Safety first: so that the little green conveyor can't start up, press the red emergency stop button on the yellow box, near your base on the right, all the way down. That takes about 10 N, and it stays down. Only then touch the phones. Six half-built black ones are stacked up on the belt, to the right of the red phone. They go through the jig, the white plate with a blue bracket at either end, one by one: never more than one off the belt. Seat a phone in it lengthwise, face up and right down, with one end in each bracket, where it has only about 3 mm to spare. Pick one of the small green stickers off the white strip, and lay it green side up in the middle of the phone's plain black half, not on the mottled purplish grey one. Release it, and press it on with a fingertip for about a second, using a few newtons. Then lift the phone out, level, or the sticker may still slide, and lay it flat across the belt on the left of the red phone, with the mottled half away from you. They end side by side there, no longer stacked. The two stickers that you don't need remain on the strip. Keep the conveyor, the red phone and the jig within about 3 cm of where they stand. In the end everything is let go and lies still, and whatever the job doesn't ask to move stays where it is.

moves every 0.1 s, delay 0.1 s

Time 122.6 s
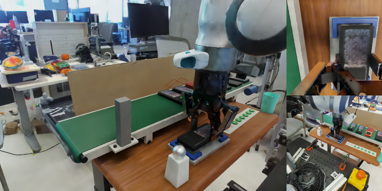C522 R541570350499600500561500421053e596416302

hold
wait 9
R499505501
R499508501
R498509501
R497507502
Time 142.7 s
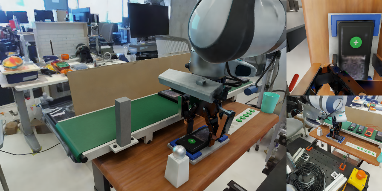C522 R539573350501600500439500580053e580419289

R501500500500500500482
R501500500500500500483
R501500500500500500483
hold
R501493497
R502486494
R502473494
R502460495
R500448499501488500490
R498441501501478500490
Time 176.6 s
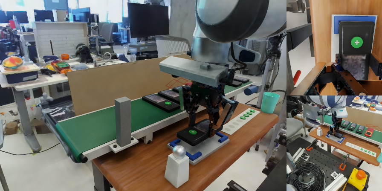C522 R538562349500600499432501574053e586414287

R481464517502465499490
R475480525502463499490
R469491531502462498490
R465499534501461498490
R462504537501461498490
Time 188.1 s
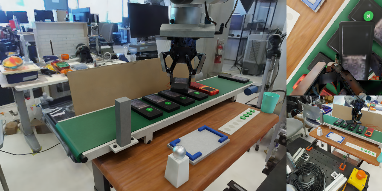C522 R529550388501600499404501529053e585423302

R510495420501530501490
R525494418502529501490
R536499418501530501490
R541505419501530501490
R537525433501531501490
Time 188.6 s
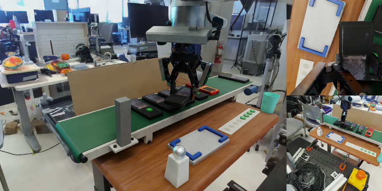C522 R532552363502600499420502560053e586416291

R530543448502532501490
R521545466502523501490
R514540479502515501490
R507530488501508501490
R503521492501505501490
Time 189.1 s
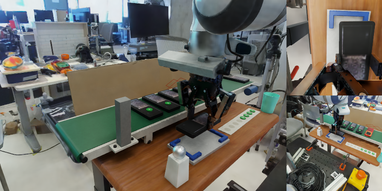C522 R539565352502600499437502578053e585415288

R501514493501504501490
R500510494501503501490
R499506494501503501490
R499504494501503502490
R499502494501503502490
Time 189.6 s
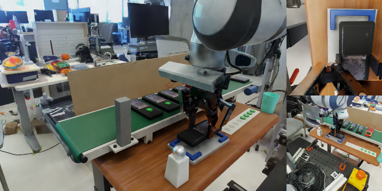C522 R540569352502600500438502578053e583417290

R499502494501502502490
R500502494
R500502494
R502502494
R503501494
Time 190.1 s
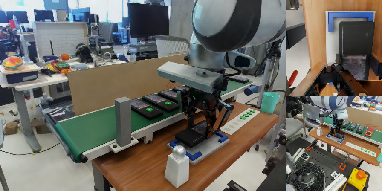C522 R539569351501600500438500579053e583417290

R503500496
R502498497
R501497499
R500496499
R500496499
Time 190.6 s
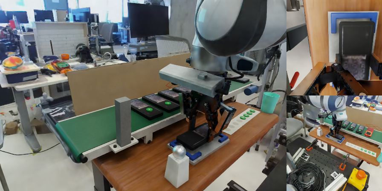C522 R539570351501600501439500579053e583417290

R500497499
R500497499
hold
hold
hold
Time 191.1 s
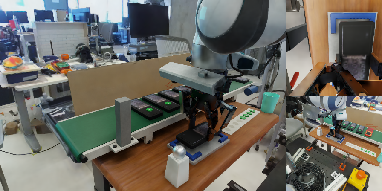C522 R539569350500600501439499579053e584416290

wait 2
R501504499
R501506498499501499490
R501509497
R500508499
R500507500
R500507502
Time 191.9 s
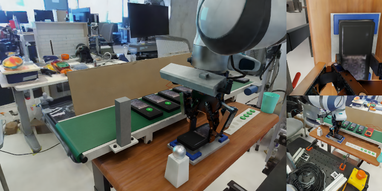C522 R540570349500600500440500580053e584416290

R500507502
R500506502
R499506502
R499506503
R498505503
R497503504
R496501504
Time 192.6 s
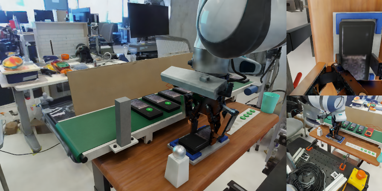C522 R540571349501600500440501580053e583417290

R496500503
R497500502
hold
hold
hold
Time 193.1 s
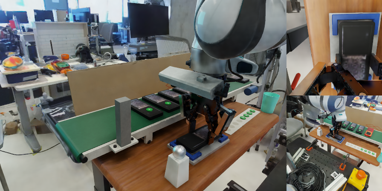C522 R539572350501600500440501580053e582418291

hold
R500501500
R500502500
R501503500
R501504500
R501504500
R500504500
R500503500
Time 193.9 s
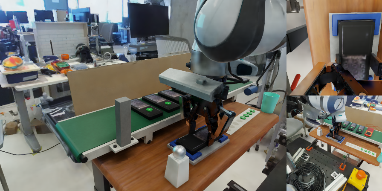C522 R539573350501600500441501580053e582418291

hold
hold
hold
hold
R500500501500499500518
R500500501500499500518
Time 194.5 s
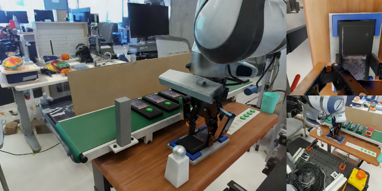C522 R539573350501600500441500580053e582418291

R500500500500499500518
R500500500500499500509
hold
hold
R501486499
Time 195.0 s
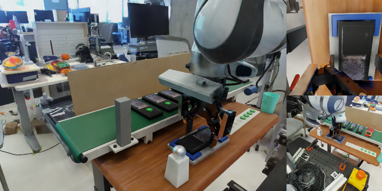C522 R539573350501600500440500580070e582418291

R502472498
R516466508500499500500
R531462517500498499500
R549470526499497499464
R560479531499497498464
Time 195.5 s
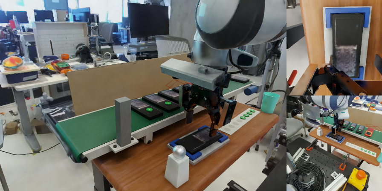C522 R542566356499600502439498579067e586416291

R566487532498497498467
R566492532498497498477
R564494531498496498487
R561494532498496498500
R558494533498497499500
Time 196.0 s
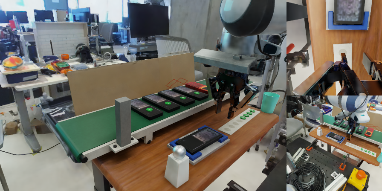C522 R566564372500600502437498578034e594415297

R556494536498497499500
R549507533497497499500
R543520530497497498500
R526528519497498498500
R511531509497499498500
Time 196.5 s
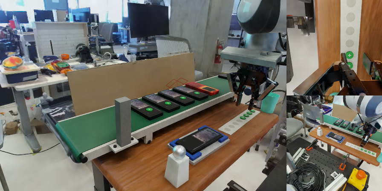C522 R586566384500600502435499576034e599417304

R499526503
R495520501
R496514502
R498509502
R500504503
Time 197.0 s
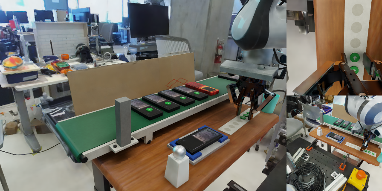C522 R585574384502600499434502575034e596422309

R500501502
R500500502
hold
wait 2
R500500501500500500472
R500501500500500500472
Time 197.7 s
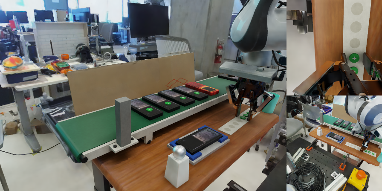C522 R586575385502600500434501575031e596423310

R500501500500500500475
R500501500500500500484
R500501500500500500490
R500501500500500500490
R500501500500500500490
hold
R501490498
R502479496
R490465487
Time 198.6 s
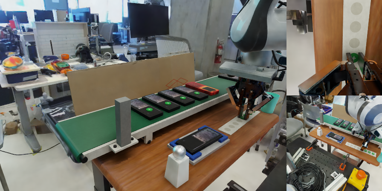C522 R585575385501600500434501575017e596422309

R478452478500501501490
R462457461500502500490
R451468446499504499490
R446480437498504499490
R446489435498504498490
